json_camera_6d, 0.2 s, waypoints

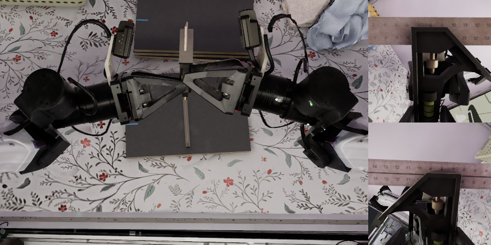R 14 -71 681, -97 -24 -7, 0 -28 96, 54. L -10 -55 697, 98 -20 -5, 0 23 -97, 26. Camera 875, -1 -30 -95
{"right": {"position": [0.014, -0.071, 0.681], "rotation": [0.254, -0.928, -0.274, 0.002, -0.283, 0.959], "gripper": 0.054}, "left": {"position": [-0.010, -0.055, 0.697], "rotation": [-0.209, -0.952, -0.223, 0.002, 0.227, -0.974], "gripper": 0.026}}

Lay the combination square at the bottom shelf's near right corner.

{"right": {"position": [0.033, -0.092, 0.697], "rotation": [0.291, -0.919, -0.265, 0.070, -0.256, 0.964], "gripper": 0.054}, "left": {"position": [-0.032, -0.079, 0.701], "rotation": [-0.255, -0.933, -0.253, 0.041, 0.251, -0.967], "gripper": 0.000}}
